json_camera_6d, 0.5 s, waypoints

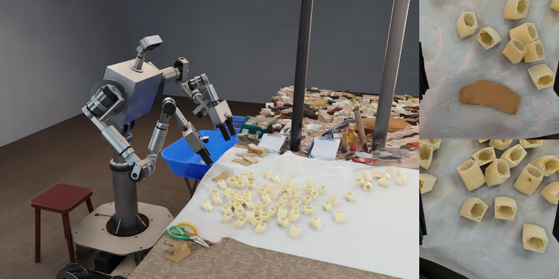R -8 81 1670, 54 77 35, 13 33 -93, 72. L 100 -22 1866, 41 90 16, -39 33 -86, 72. Camera 858, 0 -94 -34
{"right": {"position": [-0.008, 0.081, 1.670], "rotation": [0.832, -0.548, -0.084, 0.125, 0.334, -0.934], "gripper": 0.072}, "left": {"position": [0.100, -0.022, 1.866], "rotation": [0.826, -0.294, -0.480, -0.385, 0.327, -0.863], "gripper": 0.072}}

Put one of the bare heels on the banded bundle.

{"right": {"position": [-0.011, 0.086, 1.667], "rotation": [0.840, -0.537, -0.079, 0.127, 0.335, -0.934], "gripper": 0.072}, "left": {"position": [0.098, -0.018, 1.853], "rotation": [0.807, -0.309, -0.504, -0.415, 0.311, -0.855], "gripper": 0.072}}
